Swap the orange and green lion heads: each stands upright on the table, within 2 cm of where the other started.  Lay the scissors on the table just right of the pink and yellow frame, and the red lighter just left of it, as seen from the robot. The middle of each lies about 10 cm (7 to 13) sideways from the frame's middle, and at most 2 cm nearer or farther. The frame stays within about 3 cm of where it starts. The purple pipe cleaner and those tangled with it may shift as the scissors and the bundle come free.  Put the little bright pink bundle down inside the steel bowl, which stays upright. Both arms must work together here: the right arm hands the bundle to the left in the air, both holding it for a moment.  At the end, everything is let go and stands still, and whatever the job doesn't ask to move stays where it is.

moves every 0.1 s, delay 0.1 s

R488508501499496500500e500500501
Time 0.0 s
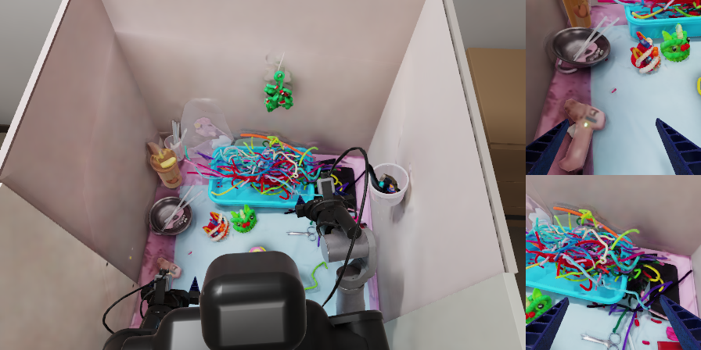C564 R541774368484559579598501519104e555768264 L434805312508558581600501490103e426742193

R459528501495487498500e500500502
R424554494490476496500e500500504
R405572481488470495500e499499505
R407580466487469494500e499500504
R426573459488474493500e500500503
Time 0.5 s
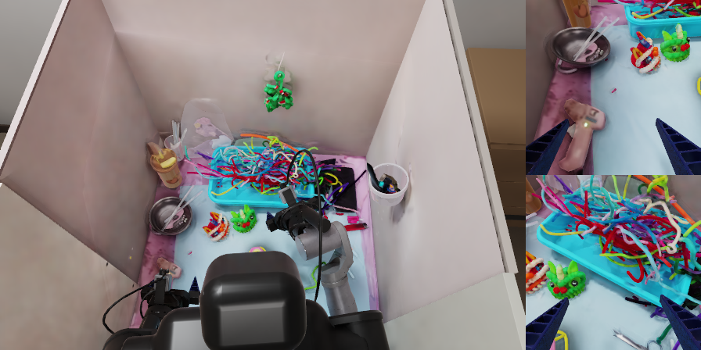C564 R510796363463569562586500551104e555768265 L434805312508558581600501490103e426742193

R456549468492483495500e500500502
R482521485497492498500e500500500
R496504497
hold
R499501498
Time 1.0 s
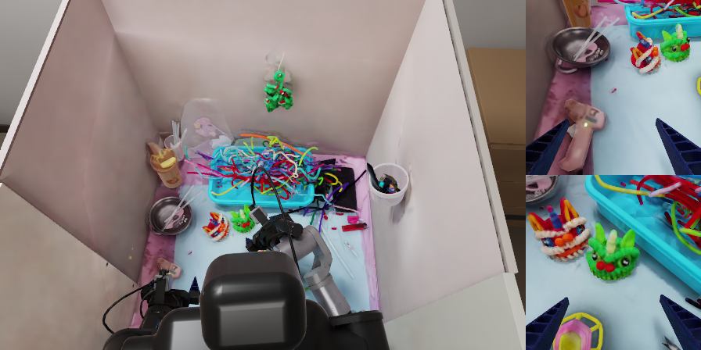C564 R495812353456576547574500568104e555768267 L434805312508558581600501490103e426742193

R499501498
R499501499
R499500499
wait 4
R496505504
R493510508
R488518514e503496519
R485523518e504494525
R489518513
R489516511
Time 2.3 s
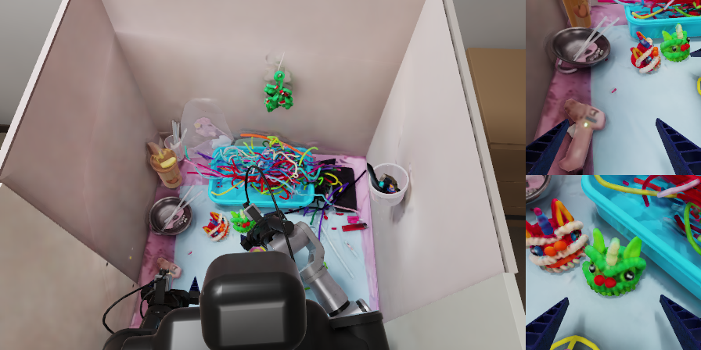C564 R490820358456576547573500568104e555767273 L434805312508558581600501490103e426742193

R486519515e498494522
R489518513e502492523
R494513510
R494510507
R493508507
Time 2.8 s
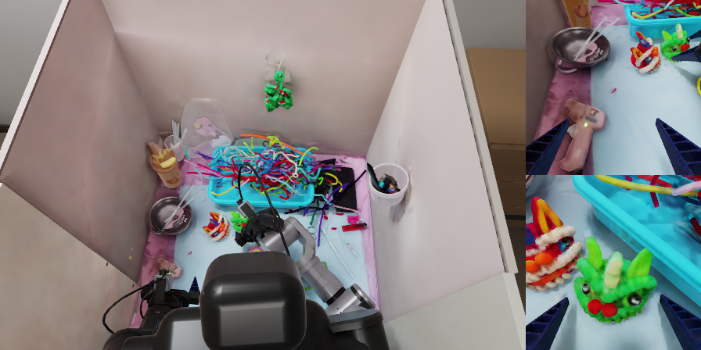C564 R485827364456576547573500568104e554764281 L434805312508558581600501490103e426742193

R496505504500500500495e504495511
R498502501500500500495e507496509
R501501501500500499491
R499500501500500500491
R500499501500500500491
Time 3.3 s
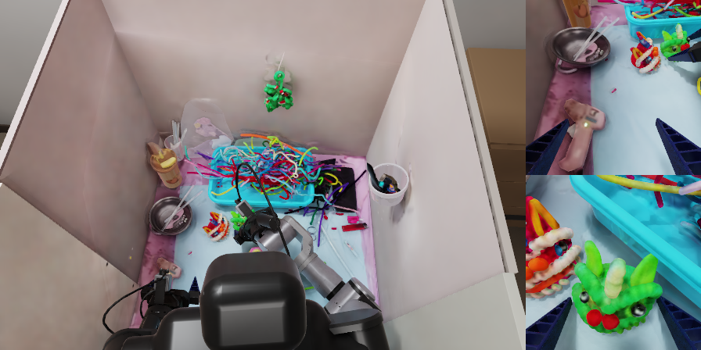C564 R483829365456577547574500568095e554763284 L434805312508558581600501490103e426742193

R500499500500500500491
R500499500500500500491
R500500501500500500491
R500500501500500500491
R500500500500500500495
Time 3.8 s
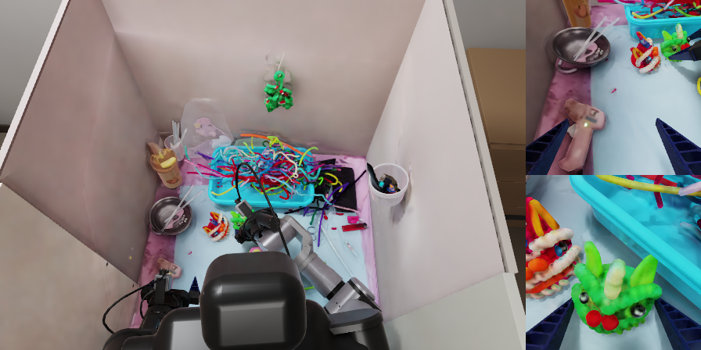C564 R483829365456577547573500568089e554763284 L434805312508558581600501490103e426742193

R500500500500500500495
R503499495500500500495
R506498490500500500506
R508491487
R508485486e520499494
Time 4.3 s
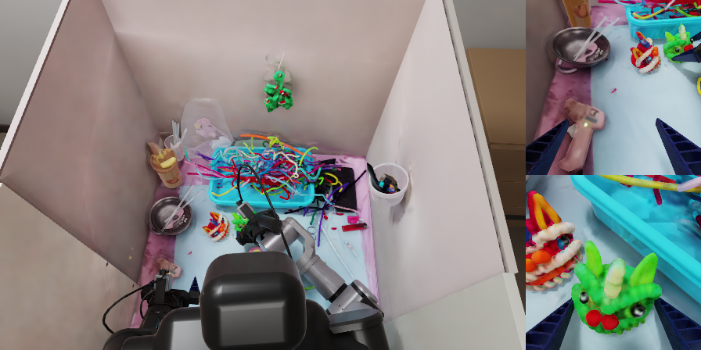C564 R485828363456577547574500568089e556763282 L434805312508558581600501490103e426742193

R506484490e518497499
R503487493
R500493496
R500499498
hold
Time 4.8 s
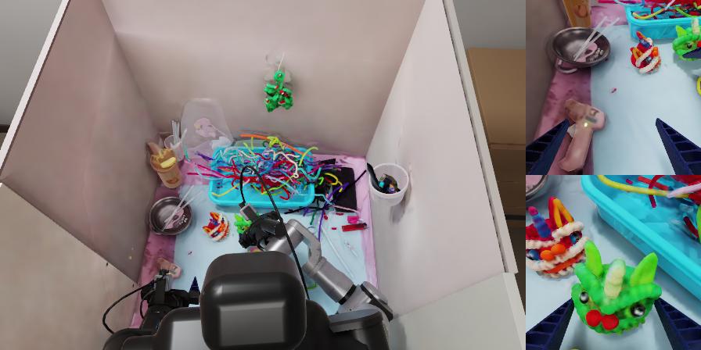C564 R487822359456577547573500568089e562763281 L434805312508558581600501490103e426742193

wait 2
R507498499500503500500
R513495499500506500500
R524489500500511500500
R529485502501513500500
R523488502501510500500
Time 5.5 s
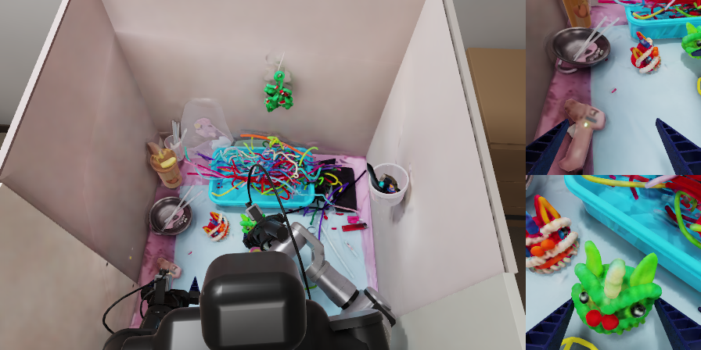C564 R494820358462577551580500560089e563764277 L434805312508558581600501490103e426742193

R518491501501508501500
R518491502500508500500
R518492502500507500500e507499497
R514492503501506500500e507498498
R512495501501505500500
